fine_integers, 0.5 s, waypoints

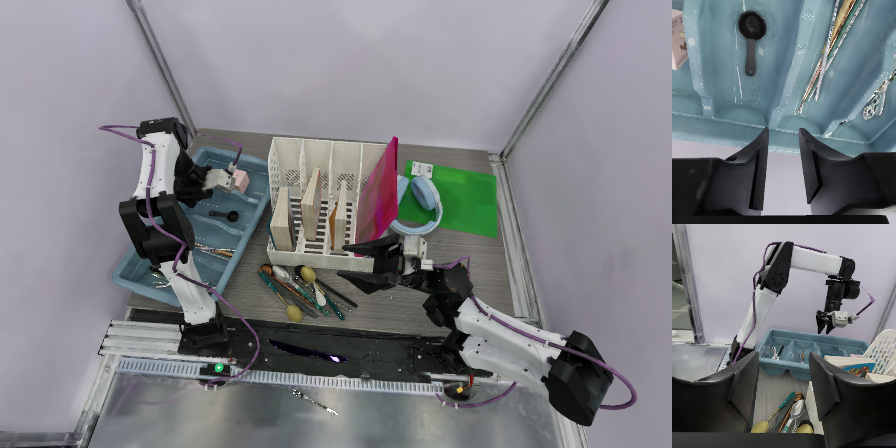R 118 -14 330, 6 92 39, 99 -10 8, 53. L 347 417 170, -2 -16 -99, -100 -4 3, 30. Camera -185 -2 978, 51 2 -86, 7 -100 2
11808,-1374,33001,-9187,-9395,-15050,5339,34693,41676,16967,21791,-20803,1420,2998

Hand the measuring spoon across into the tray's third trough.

done
